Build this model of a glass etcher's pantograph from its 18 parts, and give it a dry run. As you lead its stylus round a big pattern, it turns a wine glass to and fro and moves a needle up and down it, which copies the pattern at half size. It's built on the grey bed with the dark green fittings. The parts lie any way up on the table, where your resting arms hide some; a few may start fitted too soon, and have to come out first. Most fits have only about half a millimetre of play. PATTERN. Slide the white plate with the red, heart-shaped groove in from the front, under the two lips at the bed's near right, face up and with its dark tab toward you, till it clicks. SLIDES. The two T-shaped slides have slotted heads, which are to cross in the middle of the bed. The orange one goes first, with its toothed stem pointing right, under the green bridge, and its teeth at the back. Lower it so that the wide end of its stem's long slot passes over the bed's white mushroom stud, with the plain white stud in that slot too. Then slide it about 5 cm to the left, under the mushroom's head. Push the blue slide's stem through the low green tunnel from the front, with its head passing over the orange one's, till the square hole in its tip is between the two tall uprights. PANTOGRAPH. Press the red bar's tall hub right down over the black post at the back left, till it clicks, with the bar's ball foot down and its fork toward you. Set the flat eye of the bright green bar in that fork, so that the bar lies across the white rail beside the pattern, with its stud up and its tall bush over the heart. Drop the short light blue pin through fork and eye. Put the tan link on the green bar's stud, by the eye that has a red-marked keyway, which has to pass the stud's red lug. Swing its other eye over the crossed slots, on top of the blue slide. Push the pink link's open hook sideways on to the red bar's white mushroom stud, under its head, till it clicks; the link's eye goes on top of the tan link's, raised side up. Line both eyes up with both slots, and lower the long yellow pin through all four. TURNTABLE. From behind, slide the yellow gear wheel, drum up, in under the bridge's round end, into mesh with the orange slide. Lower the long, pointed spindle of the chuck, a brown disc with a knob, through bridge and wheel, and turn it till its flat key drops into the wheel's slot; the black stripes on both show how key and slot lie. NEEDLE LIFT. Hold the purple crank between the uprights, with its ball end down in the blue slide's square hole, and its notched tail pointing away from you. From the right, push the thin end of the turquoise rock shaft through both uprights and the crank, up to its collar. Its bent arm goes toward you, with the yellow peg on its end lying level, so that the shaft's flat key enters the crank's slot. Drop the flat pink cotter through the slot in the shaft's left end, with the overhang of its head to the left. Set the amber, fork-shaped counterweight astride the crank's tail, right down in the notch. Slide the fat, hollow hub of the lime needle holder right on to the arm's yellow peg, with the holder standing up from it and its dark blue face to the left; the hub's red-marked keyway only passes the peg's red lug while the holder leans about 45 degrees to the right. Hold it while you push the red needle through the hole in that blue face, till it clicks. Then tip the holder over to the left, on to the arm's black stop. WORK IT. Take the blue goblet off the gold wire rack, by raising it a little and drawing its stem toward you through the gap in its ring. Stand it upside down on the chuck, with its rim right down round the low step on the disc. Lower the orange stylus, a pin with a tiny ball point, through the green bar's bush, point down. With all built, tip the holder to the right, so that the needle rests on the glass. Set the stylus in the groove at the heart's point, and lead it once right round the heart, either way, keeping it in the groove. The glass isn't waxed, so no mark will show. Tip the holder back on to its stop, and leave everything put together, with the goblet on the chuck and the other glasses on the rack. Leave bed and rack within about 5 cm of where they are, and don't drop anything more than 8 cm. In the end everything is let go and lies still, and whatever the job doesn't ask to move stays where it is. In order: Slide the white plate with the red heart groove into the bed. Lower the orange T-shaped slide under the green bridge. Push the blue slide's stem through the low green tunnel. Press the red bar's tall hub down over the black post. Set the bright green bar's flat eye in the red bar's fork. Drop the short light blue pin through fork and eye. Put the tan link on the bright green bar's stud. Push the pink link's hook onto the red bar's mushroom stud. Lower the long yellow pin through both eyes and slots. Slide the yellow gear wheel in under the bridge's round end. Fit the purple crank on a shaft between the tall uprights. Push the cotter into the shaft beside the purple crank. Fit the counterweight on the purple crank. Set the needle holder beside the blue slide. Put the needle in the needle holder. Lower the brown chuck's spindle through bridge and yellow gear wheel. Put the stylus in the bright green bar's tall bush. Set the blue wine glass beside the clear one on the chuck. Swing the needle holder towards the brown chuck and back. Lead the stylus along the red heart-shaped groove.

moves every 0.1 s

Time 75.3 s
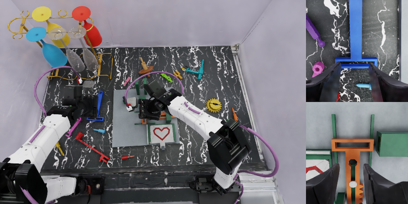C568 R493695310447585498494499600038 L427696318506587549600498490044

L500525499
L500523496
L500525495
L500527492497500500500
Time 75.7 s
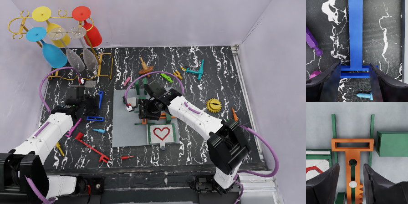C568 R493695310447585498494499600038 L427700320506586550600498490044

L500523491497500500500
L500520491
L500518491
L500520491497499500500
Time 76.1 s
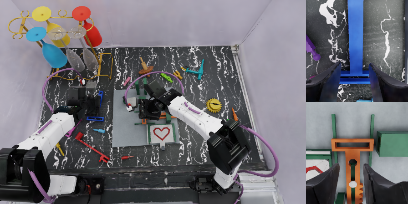C568 R493695310447585498494499600038 L427703321506586551600498490044

L500520489496500500500
L499520488496499500500
L500519488496500500500
L499517488496500500500
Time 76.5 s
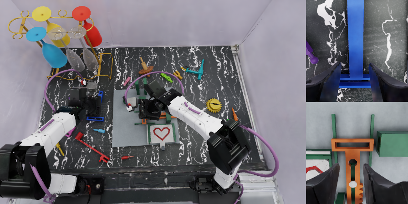C568 R493695310447585498494499600038 L427705321506586551600498490044

L499515488496500500500
L499513487496500500500
L499512487496500500500
L499512486496500500500
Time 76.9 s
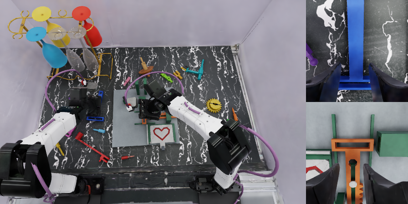C568 R493695310447585498494499600038 L427705321506586551600498490044

L499512486496500500500
L500511487496500500500
L500506493
L501502498
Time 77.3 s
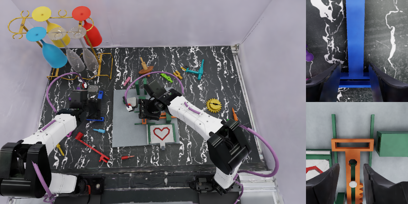C568 R493695310447585498494499600038 L427708318506588548600498490044

hold
hold
hold
L501501499500500499460
L501501499500500499460
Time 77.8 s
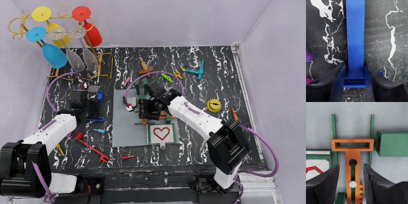C568 R493695310447585498494499600038 L427708318506588548600498490027

L501501499500500499469
L500500499500499500479
L500500499500499500479
L500500499500499500479
R506497497 L500493499
R512494493 L500486499
R523488487500502500500 L498478492
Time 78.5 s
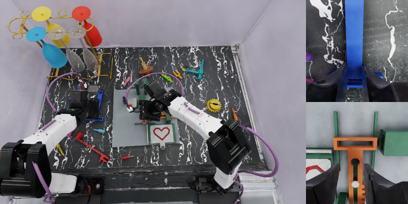C568 R495697308449586496495502600038 L427708318506588548599498490022

R532477484502503501500 L496471484500498500490
R526471490504502502500 L496472485
R527467490504502503500 L502472480501497500490
R529471487503502502500 L509477474501496499490
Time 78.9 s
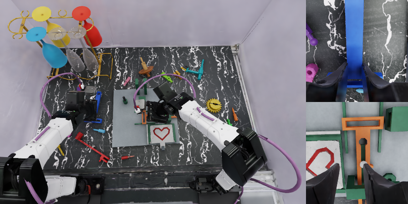C568 R503691305448585500499499600038 L427702313506588548600498491022

R538477479 L514480465499495500490
R541475477500502500500 L524479465500496500490
R539472477501502501500 L530479469501495500490
R539473476 L533481471501495500490
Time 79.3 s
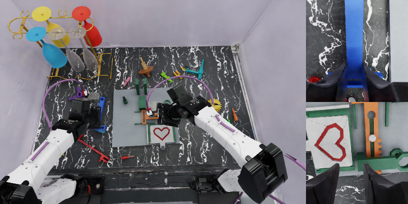C568 R514685301447585503503498600038 L435698303508588548600497491022

R528481480 L521487479500494501490
R528482480499500500500 L521488480500493501490
R530483478 L522489481500492501490
R537482474498501499500 L530487478501492502490
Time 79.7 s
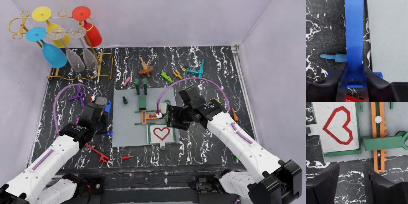C568 R523680297447585505506498600038 L445696296507589546600497492022

R530483479 L523486484502493501490
R525484479 L523485487503492501490
R523488479498499500500 L525482490504491501490
R527488477 L533480488505492501490
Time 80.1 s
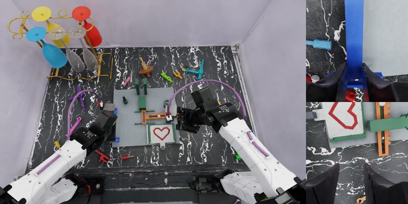C568 R531675293448585507508497600038 L453697289505590544600498493022

R522490481 L528479494505493500490
R516490483498499500500 L529480499505492499490
R511493484 L530481499505491500490
R512494485 L538481495505492501490
